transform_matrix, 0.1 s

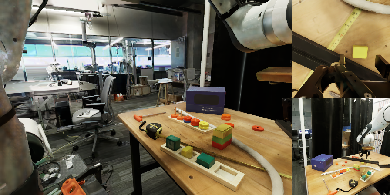R 541 -328 77, -2 -4 -100, 63 78 -4, 52. Camera 61 -307 261, 64 74 -21, 75 -66 -3
matrix: -0.778 0.628 -0.016 0.541 0.628 0.778 -0.036 -0.328 -0.011 -0.038 -0.999 0.077; gripper: 0.052

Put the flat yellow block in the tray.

matrix: -0.762 0.647 -0.008 0.555 0.647 0.762 0.000 -0.328 0.006 -0.005 -1.000 0.064
